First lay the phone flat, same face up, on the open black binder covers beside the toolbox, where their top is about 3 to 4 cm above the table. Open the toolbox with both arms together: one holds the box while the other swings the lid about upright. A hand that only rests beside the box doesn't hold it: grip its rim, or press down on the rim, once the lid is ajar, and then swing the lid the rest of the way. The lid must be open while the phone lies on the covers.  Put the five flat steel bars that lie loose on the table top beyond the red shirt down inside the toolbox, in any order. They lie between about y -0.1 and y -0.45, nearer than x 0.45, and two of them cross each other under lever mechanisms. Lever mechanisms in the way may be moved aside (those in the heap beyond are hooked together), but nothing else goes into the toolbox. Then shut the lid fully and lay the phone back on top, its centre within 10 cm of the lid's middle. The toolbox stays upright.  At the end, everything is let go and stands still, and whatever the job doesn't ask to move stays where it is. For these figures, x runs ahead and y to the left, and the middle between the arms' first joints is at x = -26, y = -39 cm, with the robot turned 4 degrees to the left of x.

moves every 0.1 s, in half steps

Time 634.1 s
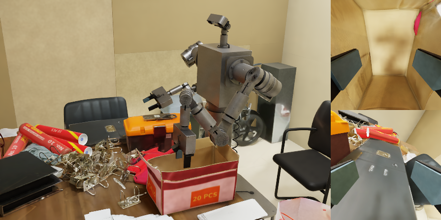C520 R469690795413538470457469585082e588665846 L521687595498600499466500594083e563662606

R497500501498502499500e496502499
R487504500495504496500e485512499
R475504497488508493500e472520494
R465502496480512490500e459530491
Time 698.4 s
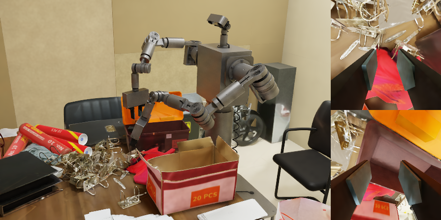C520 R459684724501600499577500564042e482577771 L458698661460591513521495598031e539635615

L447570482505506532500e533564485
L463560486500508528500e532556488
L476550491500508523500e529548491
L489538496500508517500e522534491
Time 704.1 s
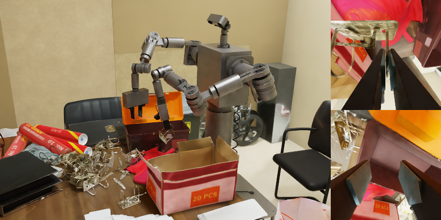C520 R459684724501600499577500564042e482577771 L505676668522597503493499600005e532616622

L511490498e499490504
hold
hold
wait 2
L508526501502496494497e502520501
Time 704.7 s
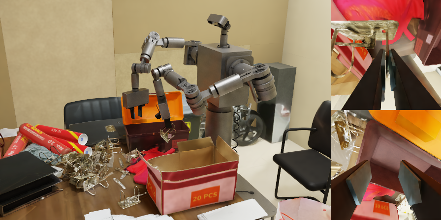C520 R459684724501600499577500564042e482577771 L506676668524597502492500600005e532618623

L537590505506488477497e511564504
L575658511510478457497e524610511
L610688513511474448497e539630517
L623668514507478452497e545618517
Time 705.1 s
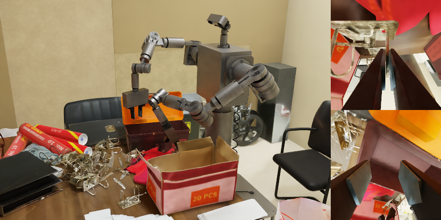C520 R459684724501600499577500564042e482577771 L523708670550585514476499597005e537637625

L595608510504486467497e533576514
L541542505500494487497e516530504
L508508501
hold
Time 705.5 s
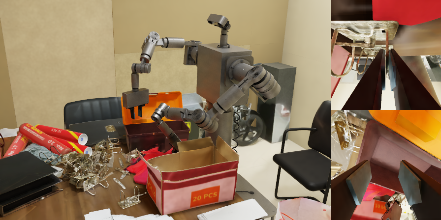C520 R459684724501600499577500564042e482577771 L532718671558580516472501596005e541645626

hold
hold
L499500502500500500530
L500500500500500500530
L500500500500500500518
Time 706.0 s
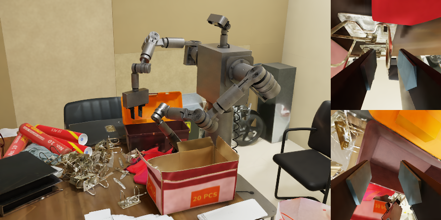C520 R459684724501600499577500564042e482577771 L532718671558580516472501596033e541645626

hold
hold
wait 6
L477476498500504506500e491484497
L428416492499512525500e472440490
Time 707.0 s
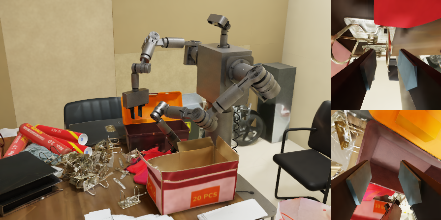C520 R459684724501600499577500564042e482577771 L528713671555582515474500597034e539641626

L387350488495520543500e456394480
L384316485491526552500e458366482
L409326487489524547500e469374486
L447382493491516531500e482410496
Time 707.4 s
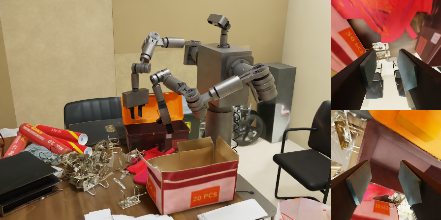C520 R459684724501600499577500564042e482577771 L507679669527596503491499600034e532619623

L481452499497506514500e495462496
L496492499
hold
hold
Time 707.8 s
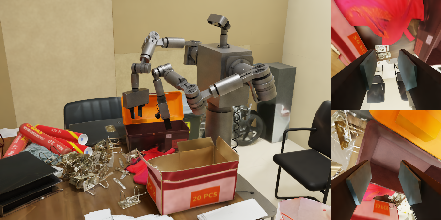C520 R459684724501600499577500564042e482577771 L506675668523597502493500600034e532615622

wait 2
L497502503e499502502
L488510508507502503500e500508500
L477520515515506506500e503516493
L465530519518508509500e505522493
L455536524523508513500e507528492
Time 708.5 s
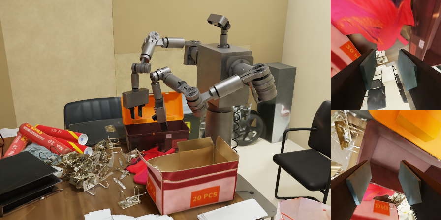C520 R459684724501600499577500564042e482577771 L499680672517598512498488599034e532619622

L444542524526508516500e509536488
L434548518527510521500e511540487
L429550512526512527500e514542484
L424554504523512530500e517546483
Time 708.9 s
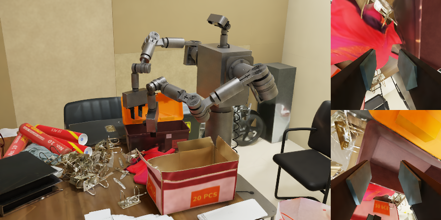C520 R459684724501600499577500564042e482577771 L484690676501595531511469594034e535628619

L419558493520512533500e519548488
L419558483516512538500e522550487
L421560471511512540500e525550486
L429560461503512537500e523546489
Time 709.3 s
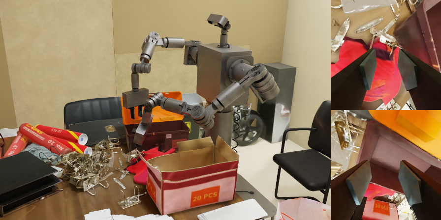C520 R459684724501600499577500564042e482577771 L465702672477588542531466589034e540638616

L434558454499512538500e524544492
L444556449494510538500e527544491
L454554445491510535500e528542489
L465550444489510530500e524536492
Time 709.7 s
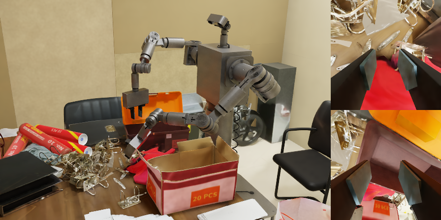C520 R459684724501600499577500564042e482577771 L453714661456580541547482586034e545647614

L473546447488508527500e524532494
L481540453487508523500e522528493
L488530464489506517500e517520496
L491524471493504514500e514516497
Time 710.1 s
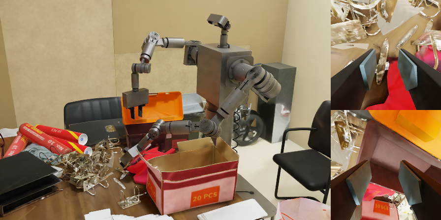C520 R459684724501600499577500564042e482577771 L448721652445575537553497584034e549652613

L497514484495502507500e508510496
L500506494e503502499
hold
hold
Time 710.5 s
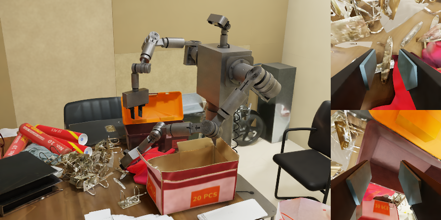C520 R459684724501600499577500564042e482577771 L448722650444574536554500584034e549653613

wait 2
L500516500e497498507
L501544498e488496521
L501546496e486494525
L501522498e493496514
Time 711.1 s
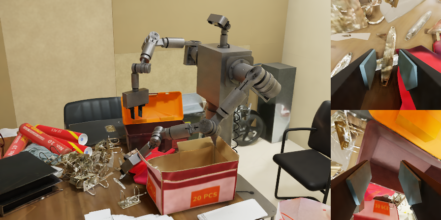C520 R459684724501600499577500564042e482577771 L448729650443574536554500584034e548652616

hold
hold
hold
hold
L500500500500500500467
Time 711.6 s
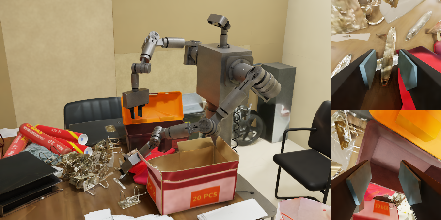C520 R459684724501600499577500564042e482577771 L448729650443574536554500584034e548652616

L500500500500500500467
L500500500500500500482
L500500500500500500486
L500500500500500500486
L500502500500500500486
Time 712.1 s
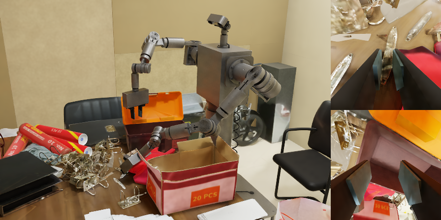C520 R459684724501600499577500564042e482577771 L448729649443574536554500584016e548652616

hold
hold
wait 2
L500488500
L500476500
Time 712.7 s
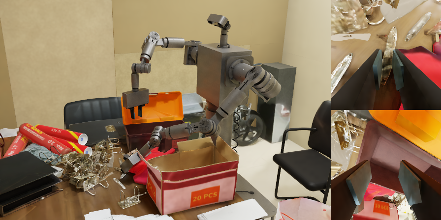C520 R459684724501600499577500564042e482577771 L448728649444574536553499585016e548652615

L501474498
L500472500
L500472500
L500472500e510510497
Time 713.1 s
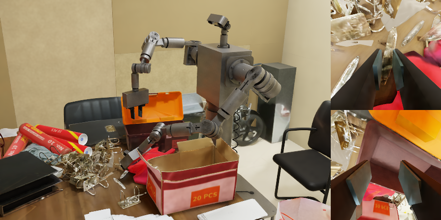C520 R459684724501600499577500564042e482577771 L448722649444575536553500585016e550652612

L499480497e509512505
L499492502
hold
hold
